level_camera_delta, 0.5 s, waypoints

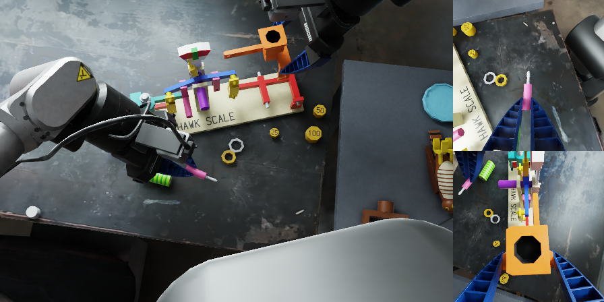R 95 709 390, -49 86 -10, -22 0 98, 68. L -70 794 206, 60 77 -22, -34 0 -94, 11. Camera 869, 0 96 29, 100 0 0

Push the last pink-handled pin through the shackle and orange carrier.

R500555500500500500459 L500500500500500500489
